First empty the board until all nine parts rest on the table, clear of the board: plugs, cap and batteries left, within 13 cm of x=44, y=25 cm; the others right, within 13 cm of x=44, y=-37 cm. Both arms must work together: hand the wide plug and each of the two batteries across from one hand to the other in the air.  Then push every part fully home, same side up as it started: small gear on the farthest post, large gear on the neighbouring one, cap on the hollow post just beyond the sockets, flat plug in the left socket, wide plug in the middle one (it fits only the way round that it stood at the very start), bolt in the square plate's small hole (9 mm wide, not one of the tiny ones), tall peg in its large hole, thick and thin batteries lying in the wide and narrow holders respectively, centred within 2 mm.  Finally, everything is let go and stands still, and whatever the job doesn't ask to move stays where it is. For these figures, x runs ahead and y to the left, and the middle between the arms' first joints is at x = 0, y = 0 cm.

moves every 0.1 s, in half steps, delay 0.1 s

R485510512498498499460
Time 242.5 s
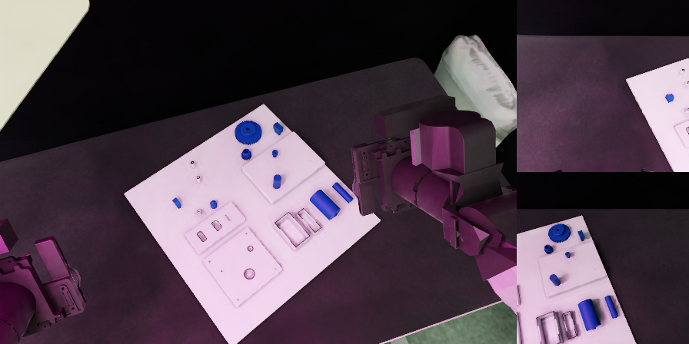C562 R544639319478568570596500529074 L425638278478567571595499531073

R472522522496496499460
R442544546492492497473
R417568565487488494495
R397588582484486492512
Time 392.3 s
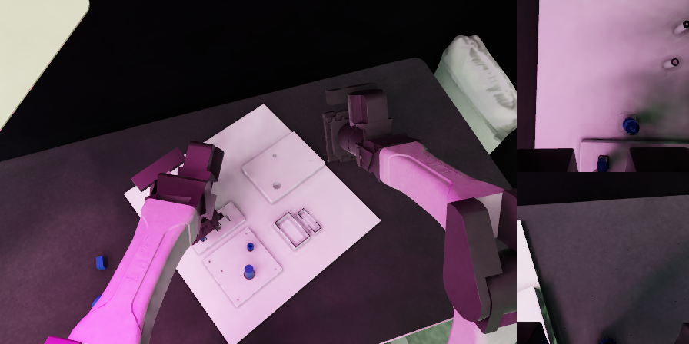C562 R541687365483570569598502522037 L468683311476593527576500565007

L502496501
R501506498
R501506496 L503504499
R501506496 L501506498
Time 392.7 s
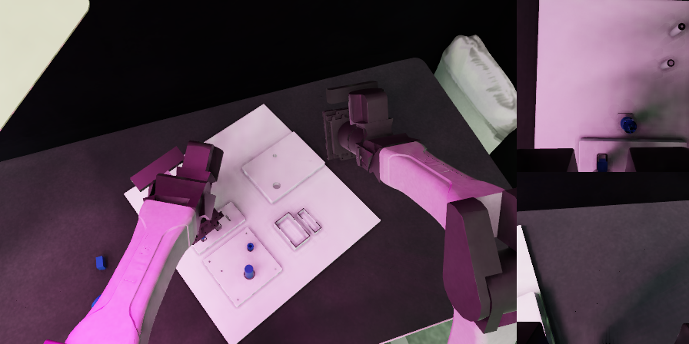C562 R541686366483569570598502522037 L469682311477593529576499565007

R501504496 L501506498
R501504496 L499506497
R501504496 L501508498
R501504496 L501506498
R501504496 L500506500
R501504496 L500506500
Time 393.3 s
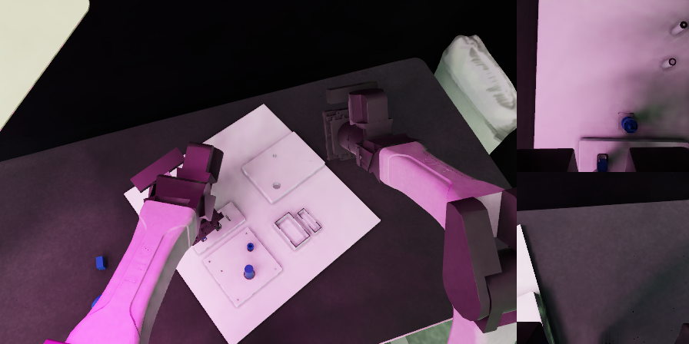C562 R541687366483569570598502522037 L469683311477593529576499565007

R501504496 L500506500
R501504496 L500506500
R499504496 L498508499
R499504496 L498510499
R499502496 L500510500
R499502497 L501510498
L500510500
L500510500
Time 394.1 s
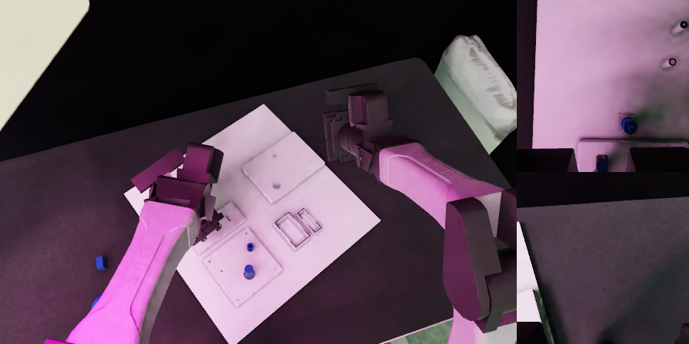C562 R541687365483570570598502522037 L469683311477593529576499565007

L500508500
L500506500
L498506499
L498506499
L501506498
L501506498
L501506498
L498506499
L501506498
L501506498
L501506498
L500492500
L500480500500500500494
L501470498
L501462498
L500466500
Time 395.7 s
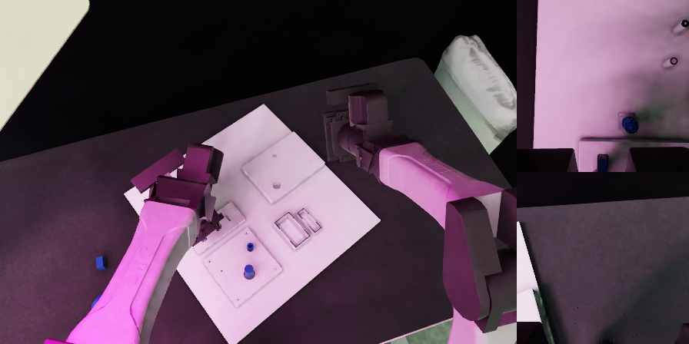C562 R541687365483570570598502522037 L469683311477593528576499565007

L500472500
L500482500
L500486500
L500490500
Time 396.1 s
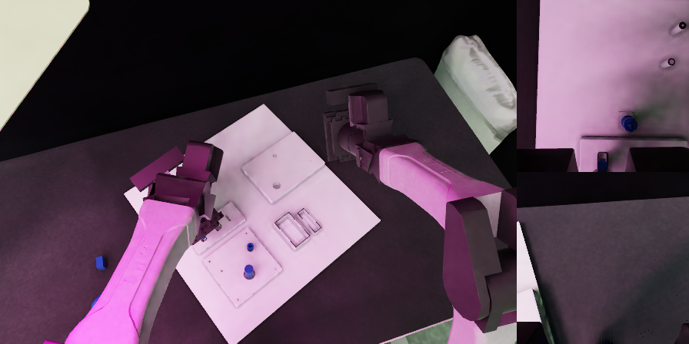C562 R541687365483570570598502522037 L469682311477593528576499565007

L502494501
L502494501
L500494500
L500494500
L500492500
L502492501
L501492503
L499492502
L499492502
L499492502
L501492503
L501492503
L501492503
L499492502
L499496502502502501494
L499500502500504500494
L499500502499506502494
L499502502497508503494
L499502502497508503494
L499502502497508501494
L499502502499506502494
L499504502
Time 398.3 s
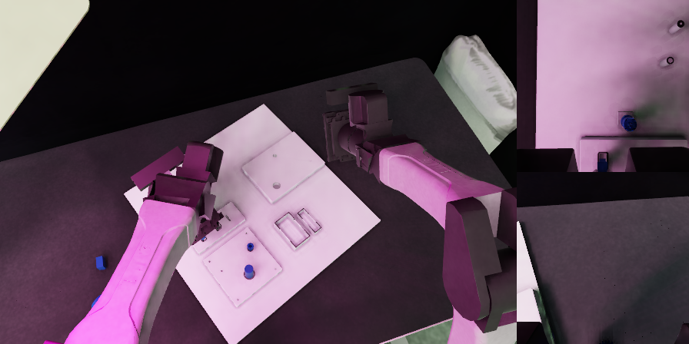C562 R541687365483570570598502522037 L469682311477593528577500564007

L499504502
L499506502
L499506502
L499506502
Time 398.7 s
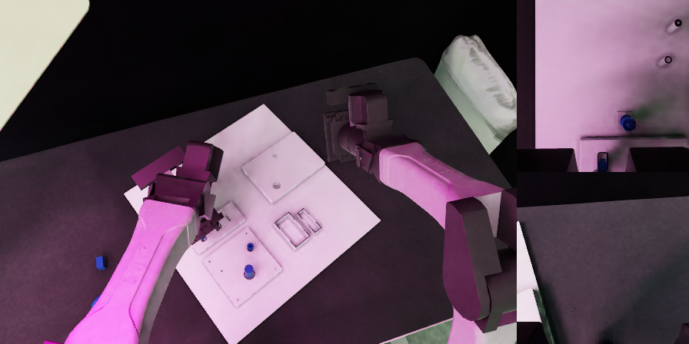C562 R541687365483570570598502522037 L469682311477593529578500563007

L498508499
L498508499
L498508499
L499510497
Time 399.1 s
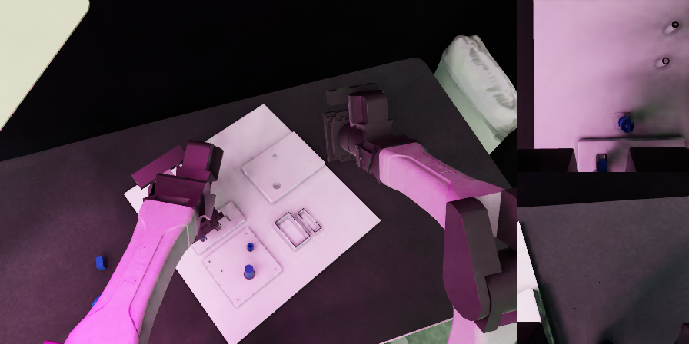C562 R541687365483570570598502522037 L469682312477593530578499562007

L499510496
L499512496
L497512495
L499510497
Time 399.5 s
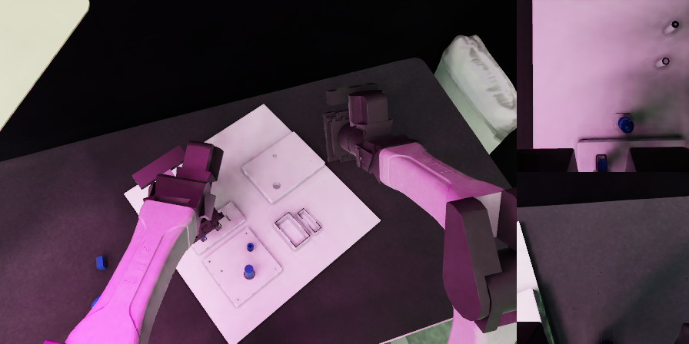C562 R541687365483570570598502522037 L469682312477593529578499562007

L499508497
L499508497
L499510497
L499510497
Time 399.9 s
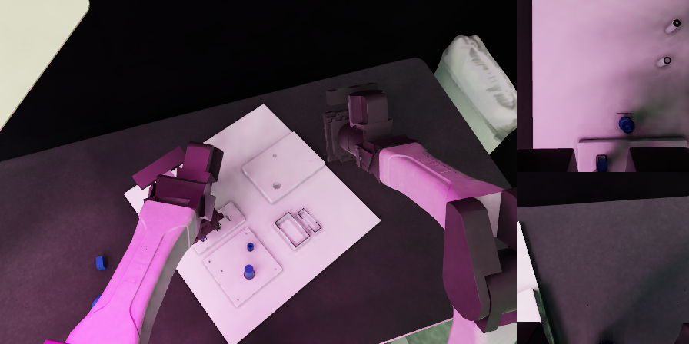C562 R541687365483570570598502522037 L469683311477593529578499562007

L500508500
L500510500
L500508500
L498508499
L499508497
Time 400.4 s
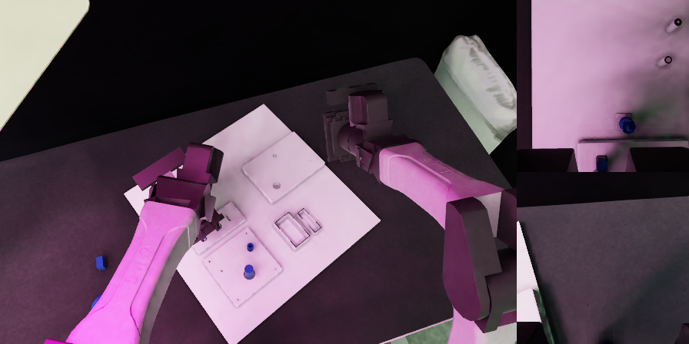C562 R541687365483570570598502522037 L469683312477593530578499562007

L499508497
L499508497
L498506499
L498506499
L500506500
L500506500
L500506500
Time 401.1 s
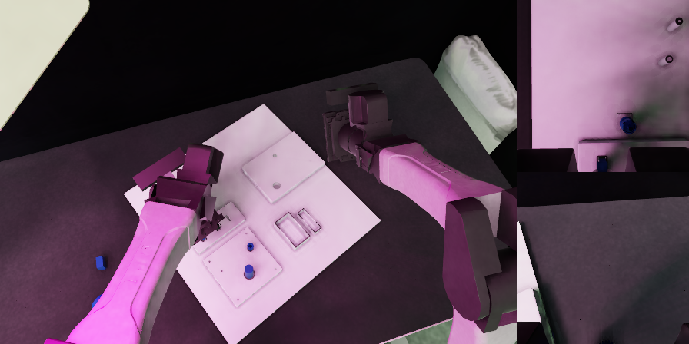C562 R541687365483570570598502522037 L469684311477593529578500562007

hold
hold
hold
hold
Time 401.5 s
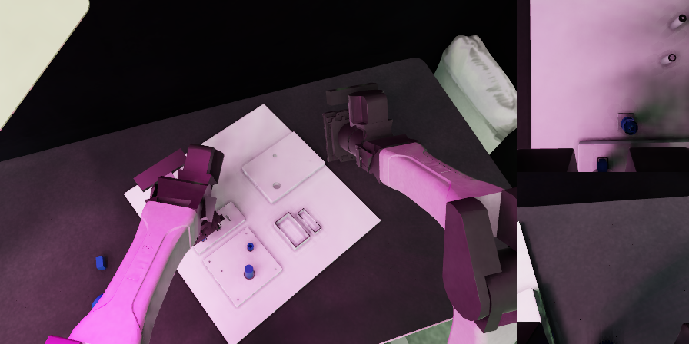C562 R541687365483570570598502522037 L469684311477593529578500562007

L500502500
L500506500
L500510500
L500516500
L500512500
L500508500
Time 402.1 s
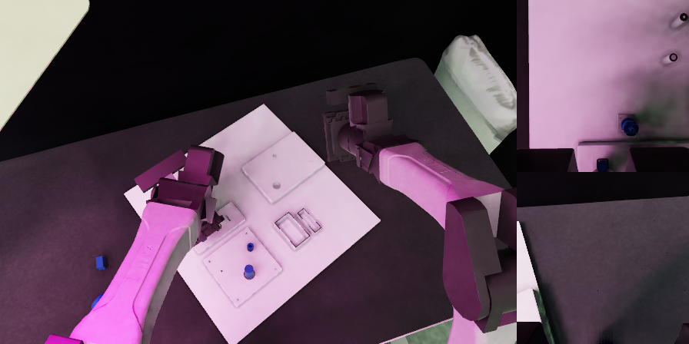C562 R541687365483570570598502522037 L469686311477593529578500562007

L500504500
hold
hold
L500500500
L500498500
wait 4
R500498500502500501464 L500496500500500500514
R500500500502500501464 L500494500500500500512
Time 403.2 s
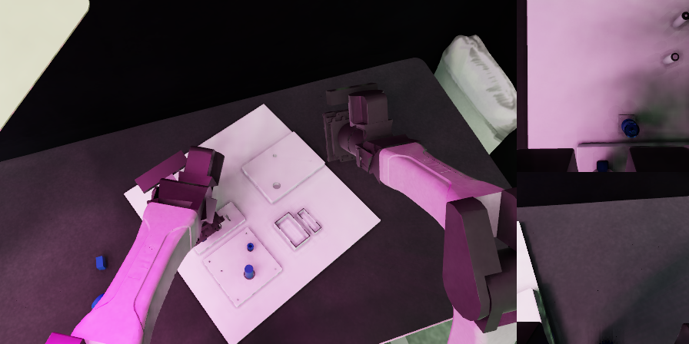C562 R541687365483570570598502522030 L469686311477593529578500562007

R502500501502500501478 L500494500500500500511
R500500500500500500489 L500492500
R500500500500500500489 L500468500
R500500500500500500489 L500444500
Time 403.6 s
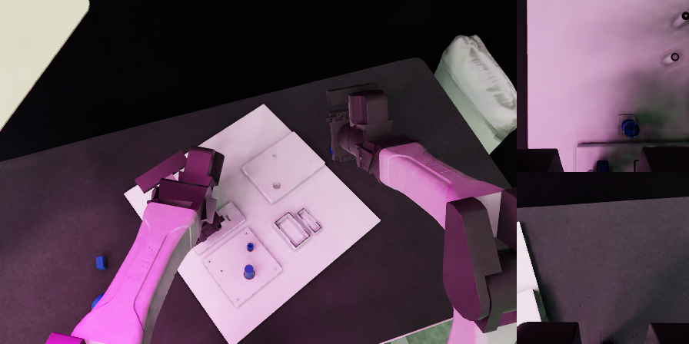C562 R541687365483570570598502522013 L468686311477593529578500562017

R500478500 L478412490498504499500
R498456499 L458390482500510500500
R466426495500494500490 L412414454496522501500
R435398491502488501490 L368436435496532499500
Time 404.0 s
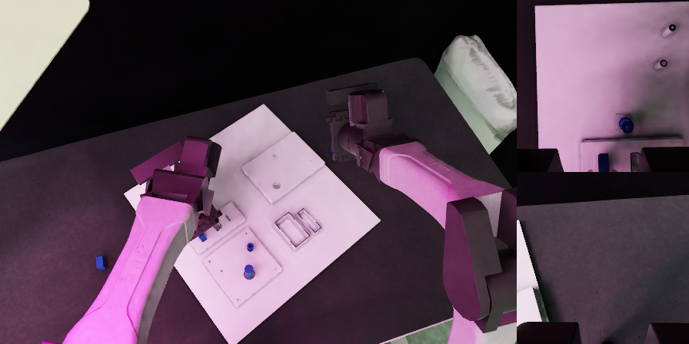C562 R541687365483571569598502522013 L466679311477593529580501560017

R391396485506480502490 L345460427499538497500
R353410474506472502490 L350480437501542496500
R337440464502470501490 L379490459506546496500
R341464459498470499490 L401490473509548497500
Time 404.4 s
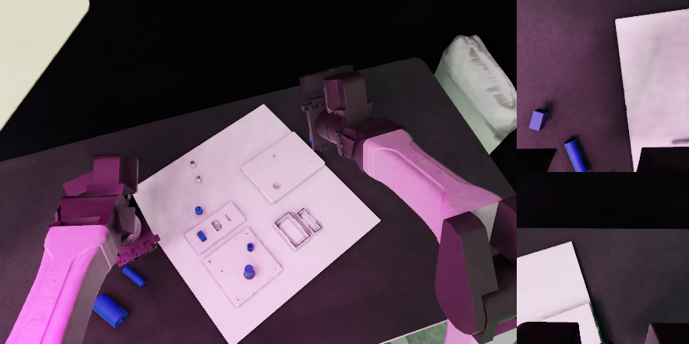C562 R523674364474568568594502534013 L440677298480595524586505551017

R352480463496472499490 L420488482511544497500
R359498468495474496490 L430484483511540497500
R369514469491478495490 L446490492513532498500
R376518467490478492490 L461498497513524498500
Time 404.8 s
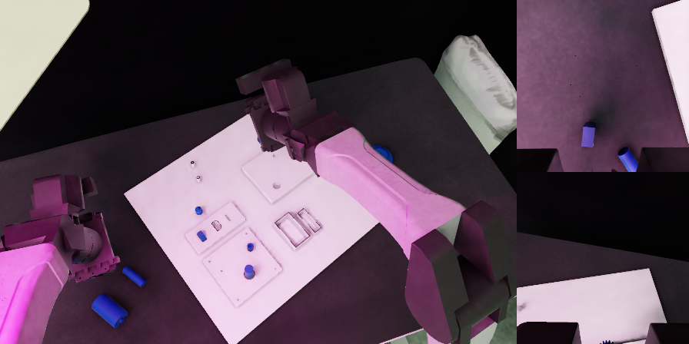C562 R493667359460566564585502552013 L425680292487596526594504535017

R390516470492480493490 L484498503511518497500
R399510473494482494490 L497496509511512497500
R415510476494484494490 L502486513513508500500
R423512478494486494490 L501482511511506499500
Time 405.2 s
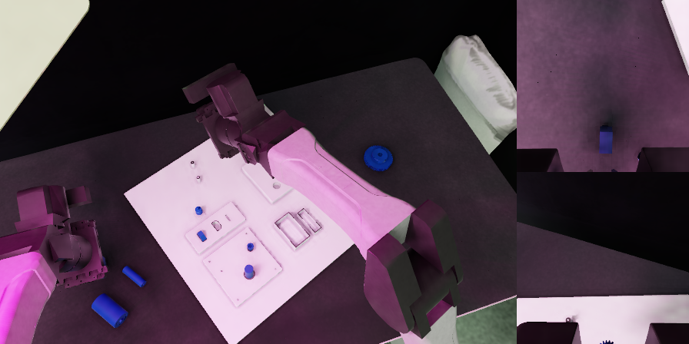C562 R476666355454566559579502561013 L422683291489596527595503530017

R437520479492488493490 L501480509509504499500
R446526480492488493490 L501476509509504499500
R468540483492492493490 L502476507509502499500
R486548485492494493490 L502476507509502499500
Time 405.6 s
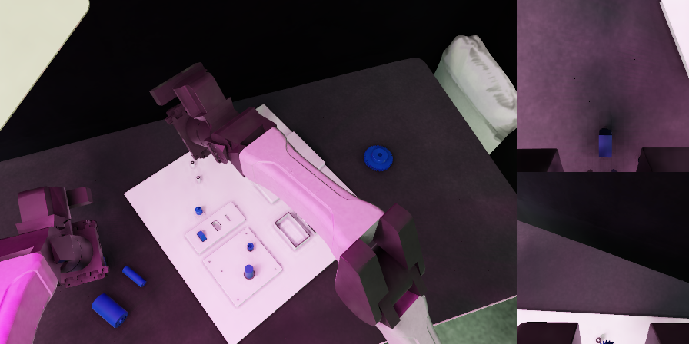C562 R463666354450566555575502566013 L422684291489595528596503528017

R498548487494496494490 L500478506507502498500
R501546492494498494490 L501480504506500500500
R500540494496498494490 L499488502
R497526497 L497496501
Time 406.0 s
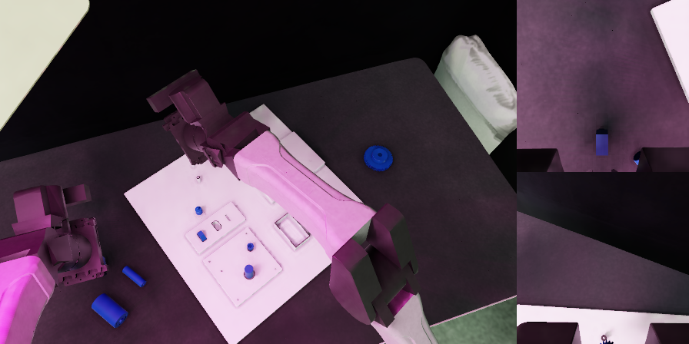C562 R463669353451568554575502566013 L423681292490594532596501527017

R497524497
R497524497
R497524497
R497524497
R497524497
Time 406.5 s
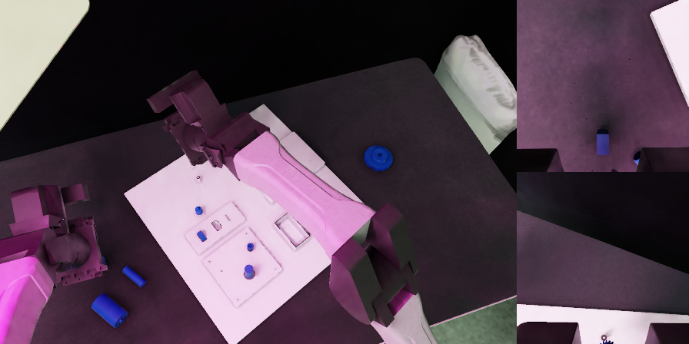C562 R464669353451568554575502566013 L423681292490594532596501528017

R497520497
R497514497
R498506499
hold
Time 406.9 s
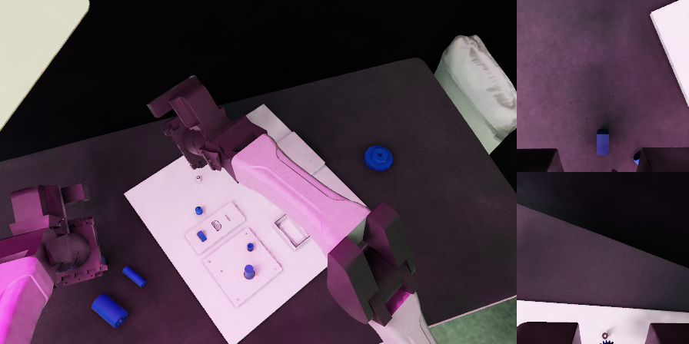C562 R463673352451570553574501567013 L423681292490594532596501528017

R499494502
R499494502
R499496502
R500496500
R502496501
R500496500
R500496500
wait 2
R496506505 L500502500498500499513
R491516509499502502490 L500502500500500500513
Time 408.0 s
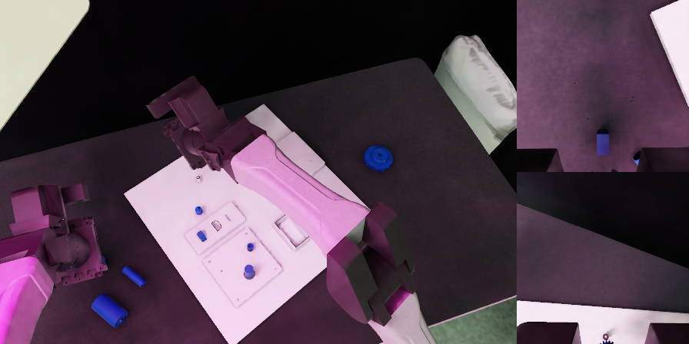C562 R463673352451569553574501567013 L423681292490594532596501528024

R485524514 L498508512500502500507
R482528517499504504490 L494516525
R485522514 L490524535
R488510511 L489528539
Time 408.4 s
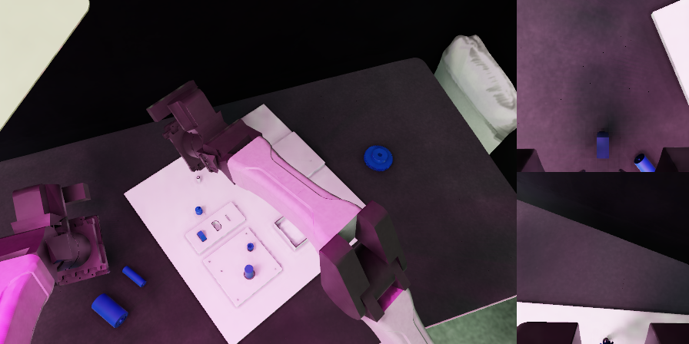C562 R462679353452571552574501567013 L422683294490595531596501528031

R489500509502502507490 L492522529
R491498508502502507490 L496518520
R494502504 L496508513
R497508501 L496502511
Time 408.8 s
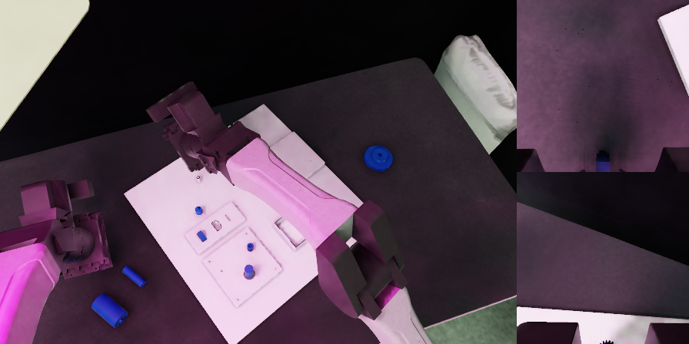C562 R461678354451569553574501567013 L421687297490594531596501528031

R498510499 L497502508
R498508499 L499504504
R498508499 L499504504
R498510499 L499504504
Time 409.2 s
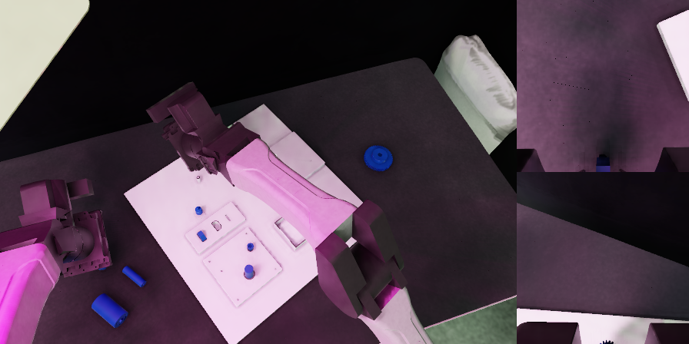C562 R461679354451569553574501567013 L421686297490594532596501528031

R500510500 L499504504
R501512498
R501514498
R501514498 L499496504
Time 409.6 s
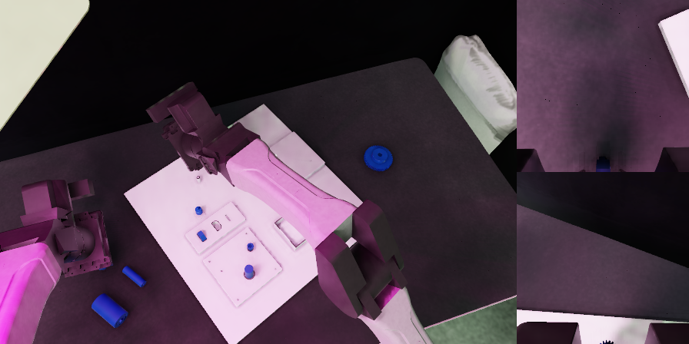C562 R461679355451569553574501567013 L421687297490594531596501528031

R501512498 L499496504
R501512498 L499496502
R501514498
R501510498
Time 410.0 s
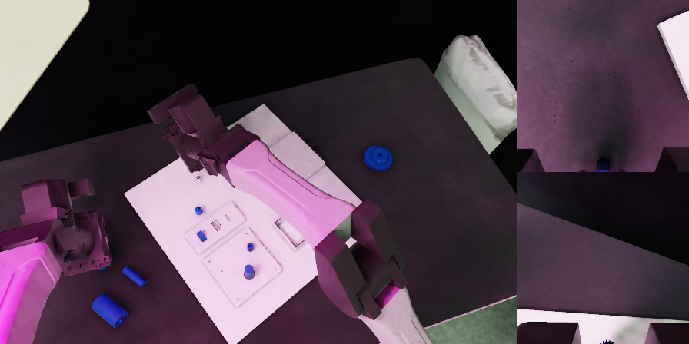C562 R461680354451569553575502567013 L421687298490594532596501527031

R500510500
R500510500
R500512500
R501516498
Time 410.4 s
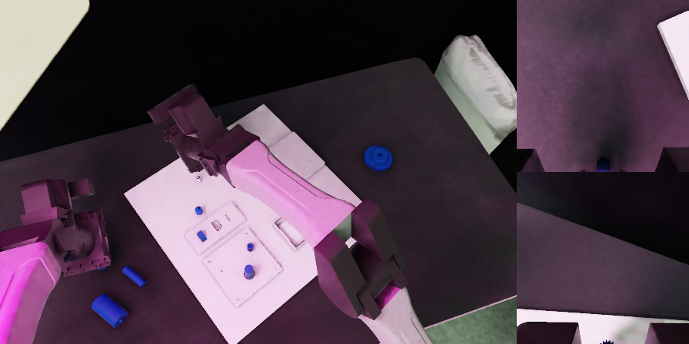C562 R461680355451569553575502567013 L421687298490594532596501527031

R501518498
R501522498
R500514500
R498510499
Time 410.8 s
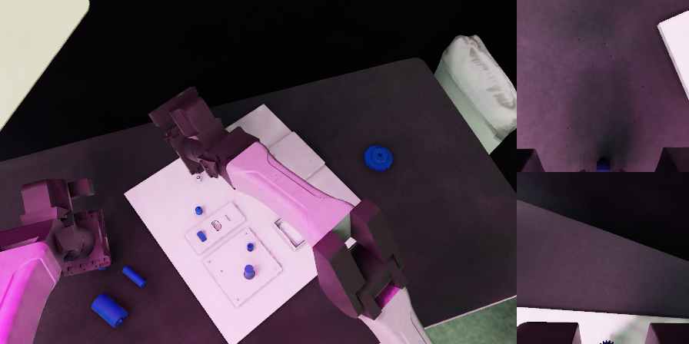C562 R461682354451569553575502567013 L421687298490594532596501527031

R500510500
R501512498
R501510498
R501510498
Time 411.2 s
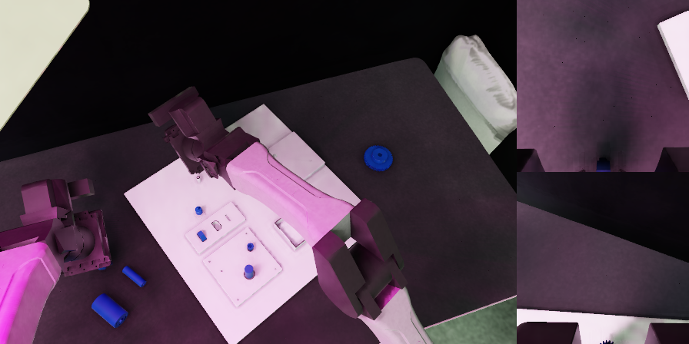C562 R461682355450568554575502567013 L421687298490594532596501527031

R501508498
R501508498
R501508498
R500506500
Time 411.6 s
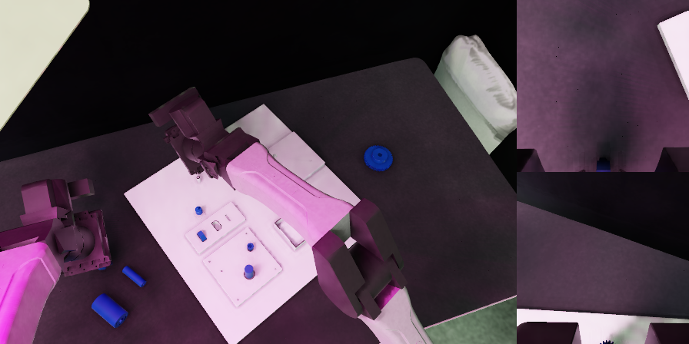C562 R461682354451569553575503566013 L421687298490594532596501527031

hold
hold
R499496502
R500494500
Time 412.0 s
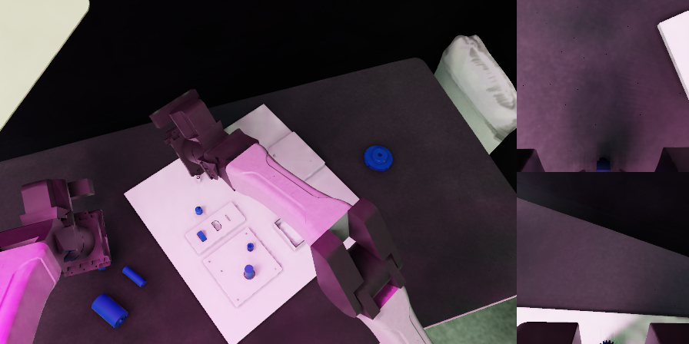C562 R461683354451569553575503566013 L421687298490594532596501527031

R499494502
R499494502
R500494500
R500494500
R500496500
R499500502
R499504502
R500510500
R500512500
R500516500
R500520500
R500516500
R500514500
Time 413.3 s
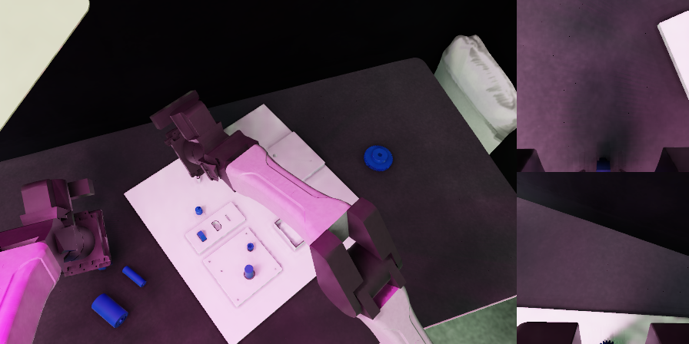C562 R461684354450569553575503566013 L421687298490594532596501527031

R502514501
R503516499
R503516499
R501516496
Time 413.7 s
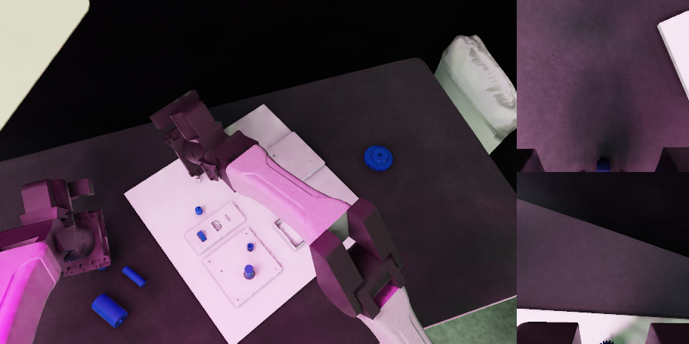C562 R460684354450569553575503566013 L421687298490594532596501527031

R501512498
R500506500
hold
hold
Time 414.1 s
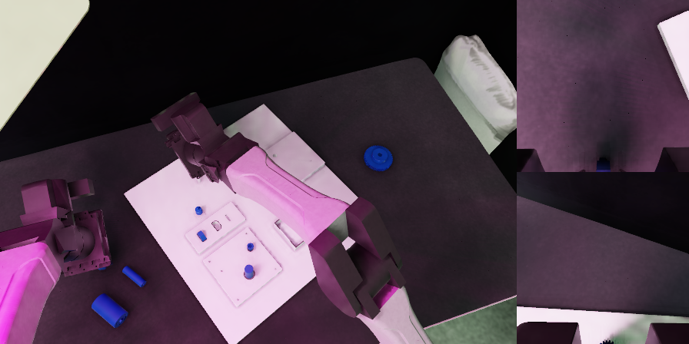C562 R461686354450569553575503566013 L421687298490594532596501527031

R500500500
R501498498
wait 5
R502496501499500497539 L500500500498500499470
R502492501501500498539 L502500501499500497470
R502492501501500498535 L500500500498500499483
R502488501500500500513 L500500500500500500491
